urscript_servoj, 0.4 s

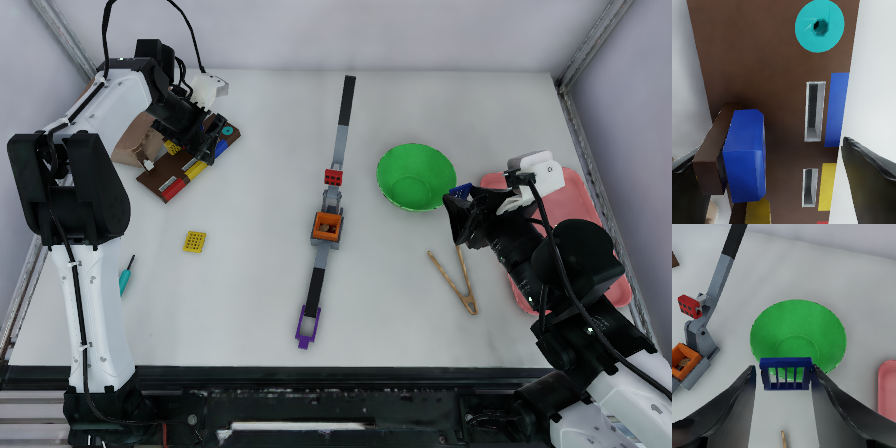R joints 22 43 25 12 2 0, 296 -194 222, 93 34 -11, 34 -94 1, 35. L joints 0 143 124 -54 14 36, 530 294 22, 30 -23 -93, -61 -79 1, 89. Camera 1 4 715, 44 -2 -90, 0 -100 2
servoj([0.3830, 0.7546, 0.4297, 0.2055, 0.0361, 0.0082]) # right
rq_move(154) # right
servoj([0.0038, 2.4986, 2.1644, -0.9393, 0.2420, 0.6299]) # left
rq_move(1) # left

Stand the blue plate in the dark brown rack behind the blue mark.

rq_move(193) # right
servoj([0.0038, 2.4986, 2.1628, -0.9385, 0.2397, 0.6293]) # left
rq_move(66) # left
